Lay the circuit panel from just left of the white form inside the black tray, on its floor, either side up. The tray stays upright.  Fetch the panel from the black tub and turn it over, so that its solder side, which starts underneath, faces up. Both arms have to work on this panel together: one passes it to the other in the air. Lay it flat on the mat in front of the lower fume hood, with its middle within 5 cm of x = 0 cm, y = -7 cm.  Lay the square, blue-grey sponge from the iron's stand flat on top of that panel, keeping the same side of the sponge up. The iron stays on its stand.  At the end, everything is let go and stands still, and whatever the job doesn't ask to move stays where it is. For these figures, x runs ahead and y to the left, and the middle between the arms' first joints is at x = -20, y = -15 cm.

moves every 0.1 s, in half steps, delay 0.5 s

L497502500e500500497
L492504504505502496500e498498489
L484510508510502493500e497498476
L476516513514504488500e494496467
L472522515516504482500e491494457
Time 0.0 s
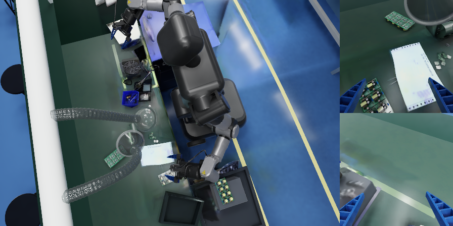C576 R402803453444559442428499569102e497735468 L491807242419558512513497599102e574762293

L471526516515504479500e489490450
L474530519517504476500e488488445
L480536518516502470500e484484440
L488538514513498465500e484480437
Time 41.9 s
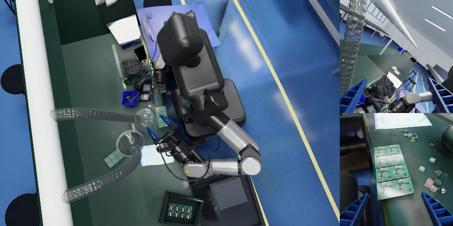C576 R479833352496557418400499504088e510752455 L477728298434488574562435544101e583710251

R486500551500538497500
R485498546498538499500
R482502549501540498500
R480502545501538498500
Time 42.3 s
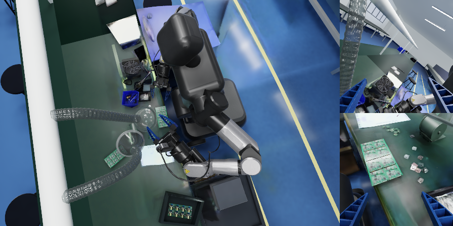C576 R477833363479557421403499525088e521747459 L477728298434488574562435544101e583710251

R478502541498538499500
R477502540498540499500
R480504542501542498500
R491502526501524498500
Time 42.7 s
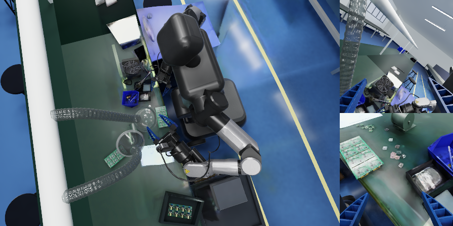C576 R473833373459558429413499550088e536743455 L477728298434488574562435544101e583710251

R491500520498520499500
R484500526500524500500
R489502526500524500500
R494502515500514500500
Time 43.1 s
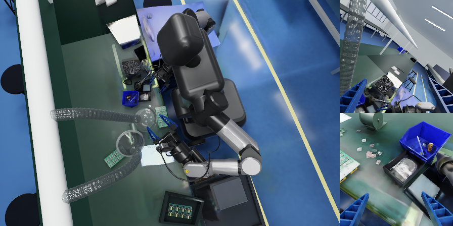C576 R468833381441558443430500572088e548742446 L477728298434488574562435544101e583710251

R495502514501512498500
R494502515501512498500
R496500509498510499500
R495500511500510500500
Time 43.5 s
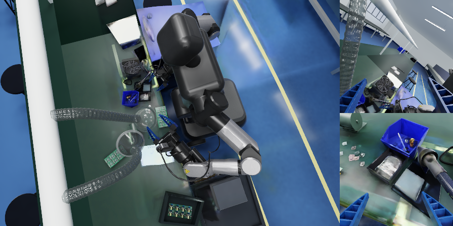C576 R465833385433557452442500581088e554742439 L477728298434488574562435544101e583710251

R496500512500510500500
R496502512500512500500
R495502514500512500500
R499502509500508500500e501498498
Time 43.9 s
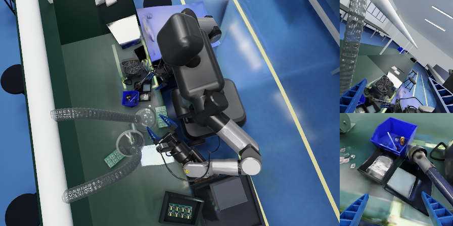C576 R464833387430557457448500586088e557742435 L477728298434488574562435544101e583710251

R501502506e497498510
R504504501
hold
hold
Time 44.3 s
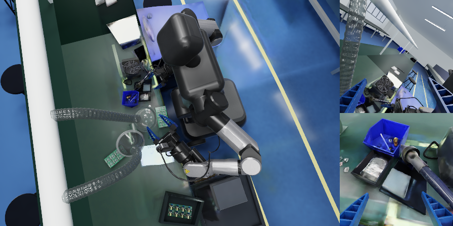C576 R463833389427557463455500589088e558743431 L477728298434488574562435544101e583710251

hold
R489514492500500497480e483514510
R478524487501500498480e473526508
R474520481500498503489
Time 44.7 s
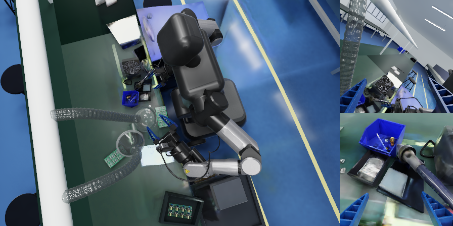C576 R463833390426557464456500590088e558743431 L477728298434488574562435544101e583710251

R486512488
R489512495e487512501
R488514496e485514504
R489514492
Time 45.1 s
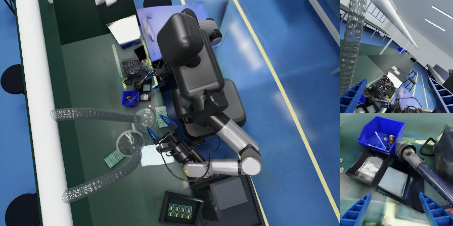C576 R461836389427558464456500590069e556744431 L477728298434488574562435544101e583710251

R492512494
R493510495
R492508497
R492506497
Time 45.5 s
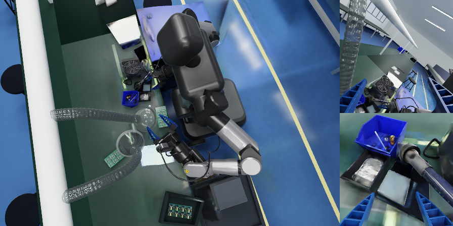C576 R458839387426557464456500590068e554748430 L477728298434488574562435544101e583710251

R492506497
R492506497
R496504499
hold
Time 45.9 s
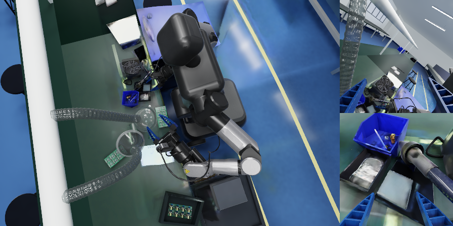C576 R457841386427557464456500590068e552750429 L477728298434488574562435544101e583710251

hold
hold
hold
R498500499500498500479
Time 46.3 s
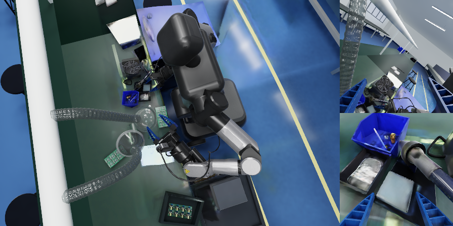C576 R456842385427557464456500590068e551751429 L477728298434488574562435544101e583710251

R498500499500498500478
R500500500500500500488
hold
hold
hold
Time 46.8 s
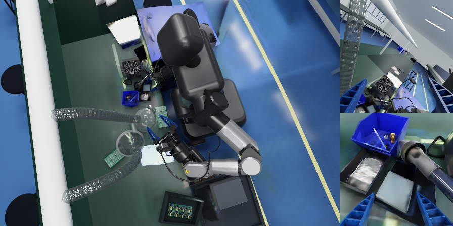C576 R455842385427557464455500590059e550751429 L477728298434488574562435544101e583710251

R502500501501500498506
hold
R513464502
R525430506
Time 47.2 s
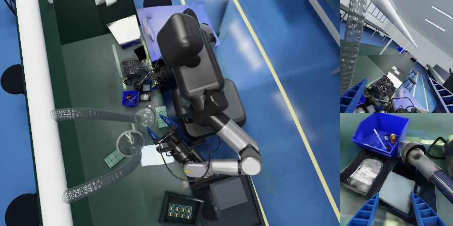C576 R455842385426557463455500590051e550751430 L477728298434488574562435544101e583710251

R522452503
R508486499
hold
hold
hold
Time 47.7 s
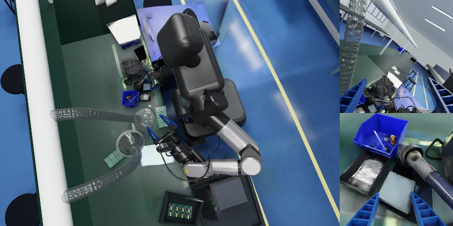C576 R458836387427558464456499590051e552749432 L477728298434488574562435544101e583710251

R513496482500484500500
R527496465500468500500
R533496457499460502500
R531494456499460502500
R533498460500462500500
R532498459500460500500
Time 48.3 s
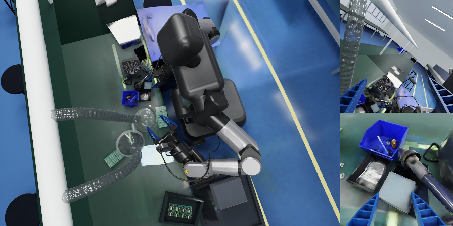C576 R460834385429558461452500588051e552745438 L477728298434488574562435544101e583710251

R531496456500460500500
R528496456500460500500
R525496454500460500500
R521498456502460501500
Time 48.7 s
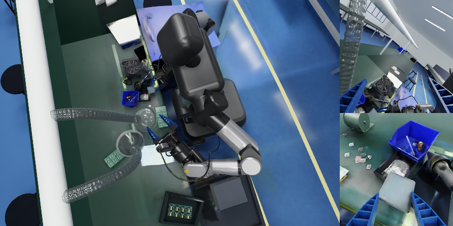C576 R467833377442558442430500571051e542744450 L477728298434488574562435544101e583710251

R520498455500460503500
R520498455499460502500
R517502456500460500500
R512502455502460501500
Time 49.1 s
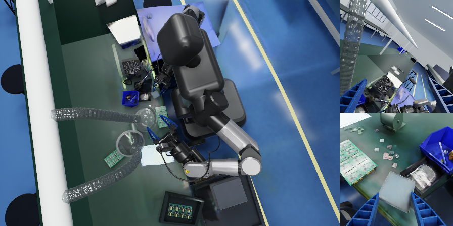C576 R474833368461558428412501548051e525744460 L477728298434488574562435544101e583710251

R507502456500460503500
R506504457500458503500
R504506456500460503500
R500506456500460503500
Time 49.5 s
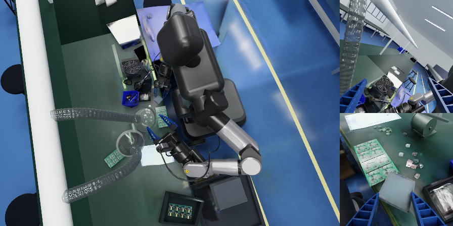C576 R479833359483557420402502522051e502744462 L477728298434488574562435544101e583710251

R502506452500460503500
R498506454501462506500
R498502472500476503500
R495510479500488503500
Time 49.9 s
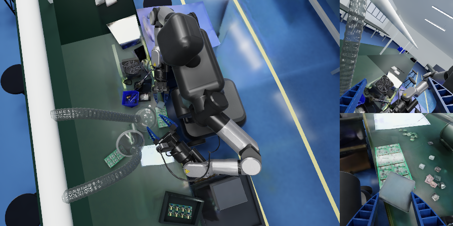C576 R481833350506557418400501494051e479744454 L477728298434488574562435544101e583710251

R499518480502492501500
R501516478500492500500
R497514483500494500500
R495512487500496503500
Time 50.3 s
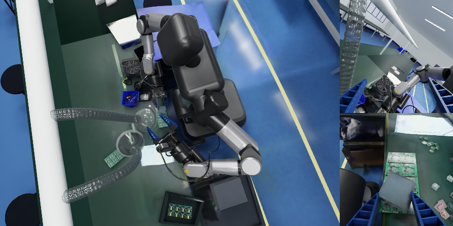C576 R482834341525557422405500470051e465744443 L477728298434488574562435544101e583710251

R496508488500496503500
R500508490
R499508492500496500500
R499508492
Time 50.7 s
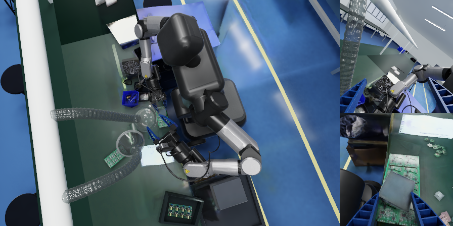C576 R482837337529558424407501465051e462745437 L477728298434488574562435544101e583710251

R494508491
R497504493499498502500
R498502496
hold
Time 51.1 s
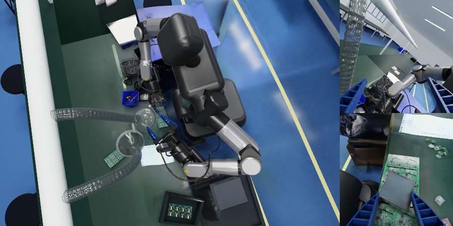C576 R483838335531558424407501462051e462746434 L477728298434488574562435544101e583710251

hold
hold
R497500500502500501519
R498500499500500500519
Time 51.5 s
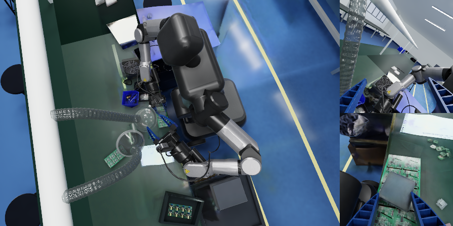C576 R482839334532557425408500461051e462747433 L477728298434488574562435544101e583710251

R500498500500498500512
hold
R498470530
R499438560
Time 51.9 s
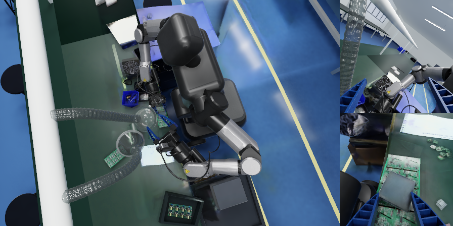C576 R482840334531558425408500462058e462747432 L477728298434488574562435544101e583710251

R510428576
R524428573
R520458544
R508486513
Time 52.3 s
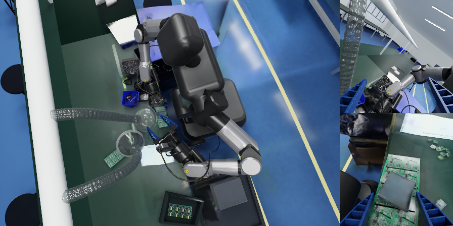C576 R482837336532558425408500461069e461744436 L477728298434488574562435544101e583710251

hold
hold
hold
hold
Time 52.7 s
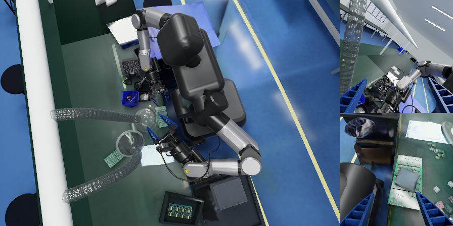C576 R485825349532558425408500461069e460734447 L477728298434488574562435544101e583710251

hold
hold
hold
hold
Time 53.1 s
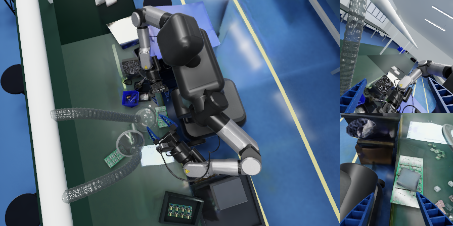C576 R485824349532558425408500461069e460733448 L477728298434488574562435544101e583710251

hold
hold
hold
hold
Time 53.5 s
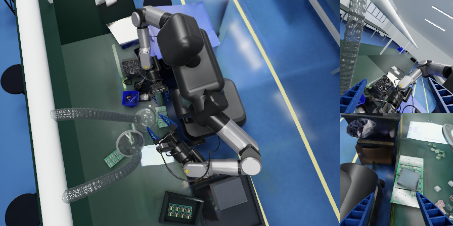C576 R485824349532558425408500461069e460733448 L477728298434488574562435544101e583710251

hold
hold
hold
hold
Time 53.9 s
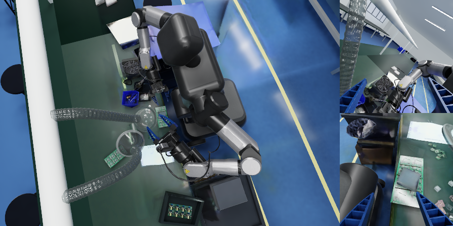C576 R485824349532558425408500461069e460733448 L477728298434488574562435544101e583710251

done
